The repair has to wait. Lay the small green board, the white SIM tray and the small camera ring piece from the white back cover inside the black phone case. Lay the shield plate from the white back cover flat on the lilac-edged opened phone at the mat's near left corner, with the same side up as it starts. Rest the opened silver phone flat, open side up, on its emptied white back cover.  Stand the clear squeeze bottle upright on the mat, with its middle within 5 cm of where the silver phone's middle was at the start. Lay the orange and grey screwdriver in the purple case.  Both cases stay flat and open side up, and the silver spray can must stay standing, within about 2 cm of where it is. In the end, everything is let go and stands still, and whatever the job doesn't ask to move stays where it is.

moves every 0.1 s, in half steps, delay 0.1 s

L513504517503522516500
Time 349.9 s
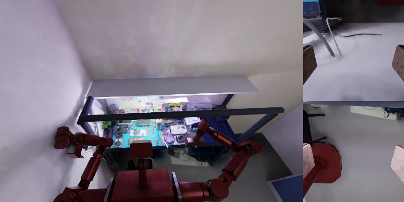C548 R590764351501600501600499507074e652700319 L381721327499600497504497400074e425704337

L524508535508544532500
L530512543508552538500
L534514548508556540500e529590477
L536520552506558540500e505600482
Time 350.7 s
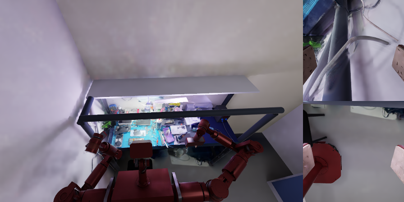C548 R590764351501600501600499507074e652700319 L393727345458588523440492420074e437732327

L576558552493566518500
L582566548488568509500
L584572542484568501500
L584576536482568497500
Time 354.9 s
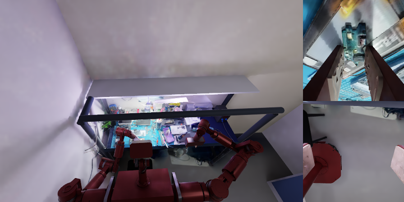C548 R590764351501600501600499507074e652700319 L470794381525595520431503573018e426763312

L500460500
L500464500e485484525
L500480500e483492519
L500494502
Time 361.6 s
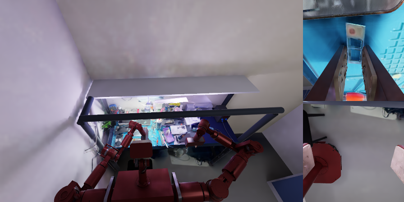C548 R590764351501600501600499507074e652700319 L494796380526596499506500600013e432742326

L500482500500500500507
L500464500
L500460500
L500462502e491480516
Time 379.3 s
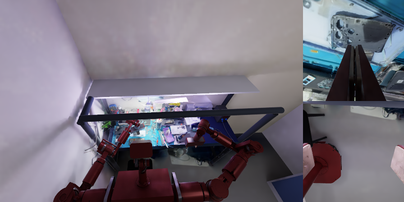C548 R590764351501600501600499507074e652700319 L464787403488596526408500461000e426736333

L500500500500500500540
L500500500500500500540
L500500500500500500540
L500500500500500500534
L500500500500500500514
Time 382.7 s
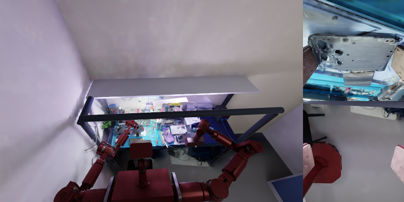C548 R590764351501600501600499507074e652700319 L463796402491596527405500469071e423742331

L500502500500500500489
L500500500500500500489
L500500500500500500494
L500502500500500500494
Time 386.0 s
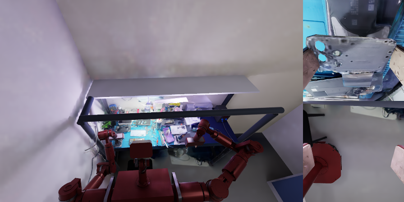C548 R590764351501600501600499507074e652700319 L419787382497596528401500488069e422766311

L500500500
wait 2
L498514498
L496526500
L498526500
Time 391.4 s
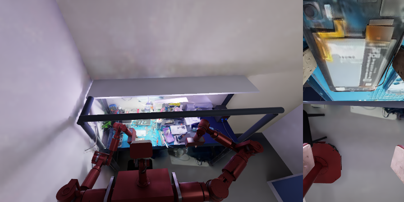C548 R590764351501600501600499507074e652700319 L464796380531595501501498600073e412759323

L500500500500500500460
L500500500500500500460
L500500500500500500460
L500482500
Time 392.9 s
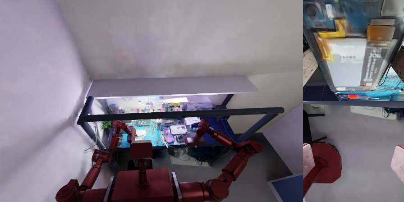C548 R590764351501600501600499507074e652700319 L464788381531595502501498600072e413753326

L512498575500498500490
L513498595
L510500577
L507504554502498500490
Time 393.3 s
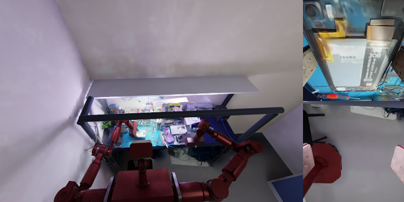C548 R590764351501600501600499507074e652700319 L466788397531595501500499600072e416740334

L505512530
L501518512
L500522502
L500522500
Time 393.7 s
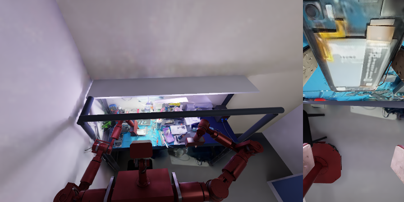C548 R590764351501600501600499507074e652700319 L467791403531595502499498600072e418733336

L502514500500500500514
hold
hold
hold
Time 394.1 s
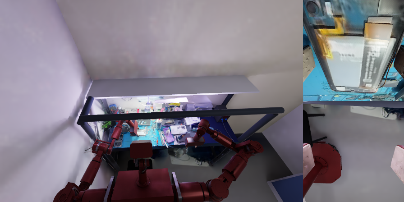C548 R590764351501600501600499507074e652700319 L467794403531595502499498600076e418734336

hold
hold
R485506515510492504500 L498476500
R472512531522484509500 L496454500
R455518552535476516500 L482462497500478500500
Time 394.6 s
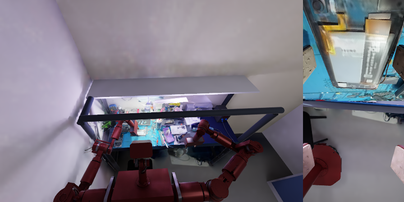C548 R587764353498600507599501511074e653701319 L467791403531595502500498600075e417735336

R439524567545468520500 L470474493500454498500
R434526571549466522500 L459488488500444498500
R434528573549464522500e520520469 L451494486500436498500
R434528571549464522500e515522475 L449496486500434498500
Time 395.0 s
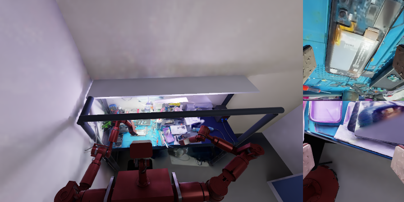C548 R574769369477590537592508537074e656706314 L461784401530594514464498593075e413744332

R433526571551464522500 L449494486500436498500
R437526567547466522500 L451494486500436498500
R441526561543468522500 L451494488500434498500
R458520542529480515500 L455494488500442498500
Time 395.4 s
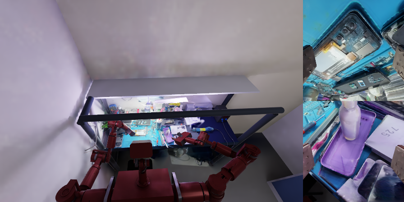C548 R559774385449565557577504564074e658713311 L450782398521594527422499562075e411755326

R475514525518488509500 L461494488500450498500
R487506511510492504500 L480498493500474500500
Re498492504 L496502498
Re498492504
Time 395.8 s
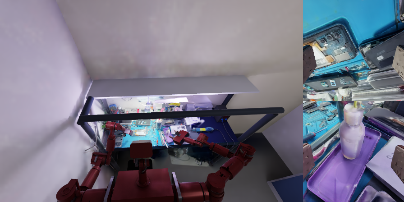C548 R554777390441554560571499570074e657717311 L443781397513594532407500537075e411758324

hold
hold
hold
hold
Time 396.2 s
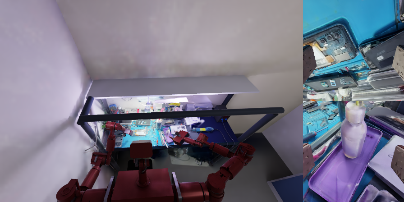C548 R554777389441554560571500571074e656717312 L443781397513594532407500537075e411758324

hold
R485514513
R471526527
R464526530
R462524532
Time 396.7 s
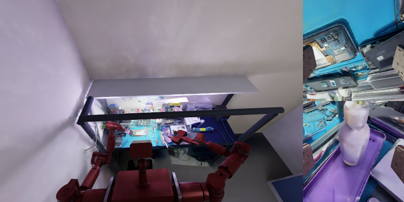C548 R550780393441554560571500571074e653720316 L443781397513594532407500537075e411758324

R466516530
R471508527
R483502515500500500494
R494500502500500500494
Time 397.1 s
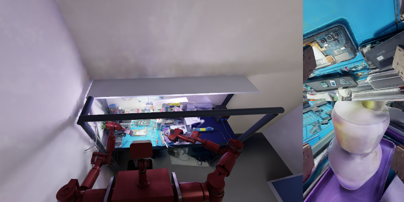C548 R544783399441554559571500571072e647724322 L443781397513594532407500537075e411758324

R498500500500500500489
R500500500500500500489
R500502500500500500489
R500500500500500500489
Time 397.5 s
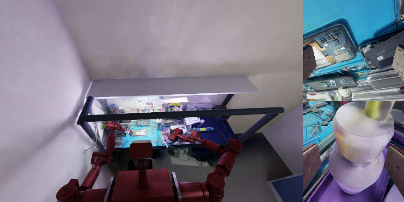C548 R544783400441554560571500571058e647724322 L443781397513594532407500537075e411758324

R500500500500500500489
R500500500500500500489
R500500500500500500489
R500500500500500500489
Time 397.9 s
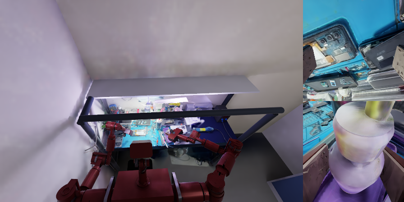C548 R544783400441554560571500571041e647724322 L443781397513594532407500537075e411758324

R500500500500500500489
R500500500500500500489
R500500500500500500494
R500500500500500500494
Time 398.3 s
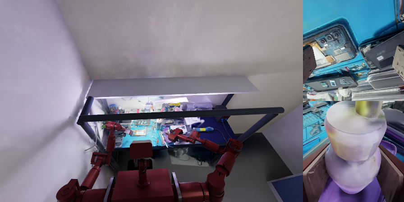C548 R544783400441554560571500571037e647724322 L443781397513594532407500537075e411758324

R500482500500500500494
R500466500500500500504
R498462500
R500464500
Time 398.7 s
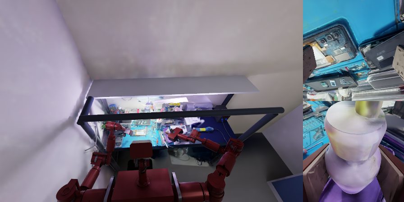C548 R543779399441554559571500571037e647722322 L443781397513594532407500537075e411758324

R500480500
R502496502
hold
hold
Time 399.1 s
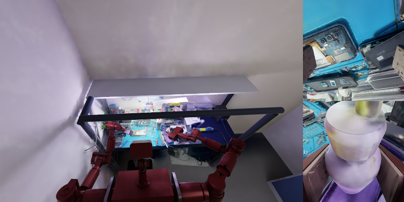C548 R543775399440554559571500571037e648720323 L443781397513594532407500537075e411758324

hold
R479500489
R459500478
R430500465
R408500454
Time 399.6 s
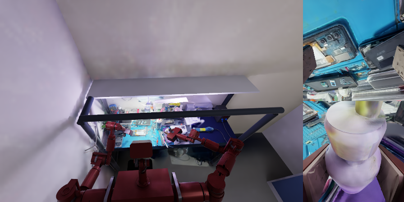C548 R538775396441554560571500570037e644723324 L443781397513594532407500537075e411758324

R398500451
R394500451
R388502457
R386504464
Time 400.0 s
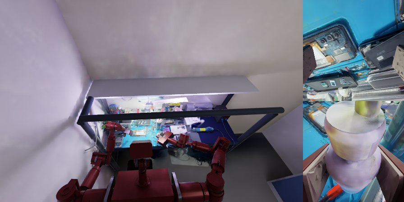C548 R515776386441554560571500570037e629734333 L443781397513594532407500537075e411758324

R383506472500494500500e396524539
R383506478500490500500e396512535
R383506486500490500500
R380510492500492500500
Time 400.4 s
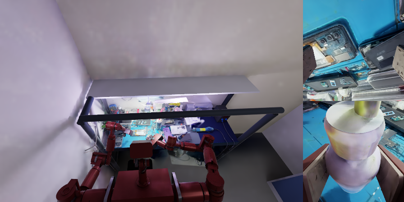C548 R490777381439554557568500573037e607741340 L443781397513594532407500537075e411758324

R388510495500492500500
R398508493500492500500
R430512495
R456516496500496502500
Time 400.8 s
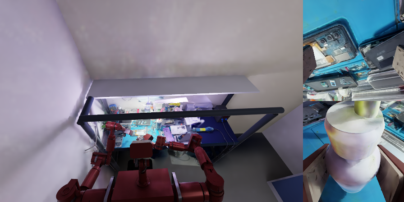C548 R468779380436554554564500577037e587744342 L443781397513594532407500537075e411758324

R478522499
R492526500
R496526498
R500526500
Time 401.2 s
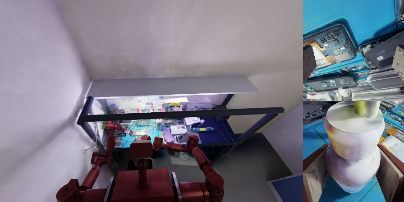C548 R464784380435554553563500577037e583746340 L443781397513594532407500537075e411758323

R500514500500500500538
R500504500500500500538
R500500500500500500513
hold
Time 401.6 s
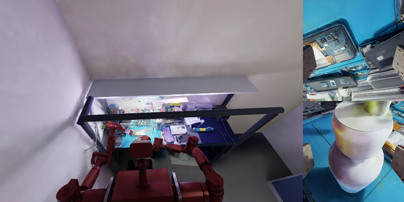C548 R464786380435554553563500577075e584748339 L443781397513594532407500537075e411758323

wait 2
R519494485
R538488470
R558486469494508498500
R569484471490514496500
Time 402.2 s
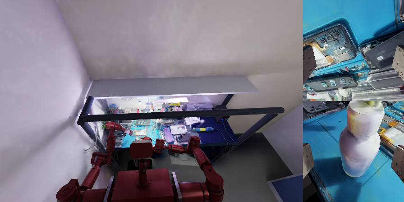C548 R469784376435554553564501577075e587748339 L443781397513594532407500537075e411758323

R578490494479532489494
R583496514465548484494
R581494522463552484489
R581494522463554486490
